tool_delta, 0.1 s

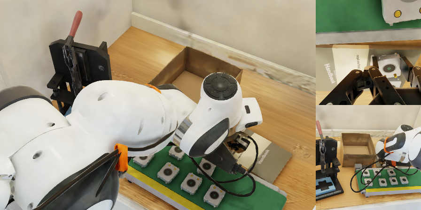R 183 870 642, 17 95 27, -81 -2 58, 40. Camera 899, 0 74 67, 100 0 0

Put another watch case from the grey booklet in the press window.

R499496501503502501481
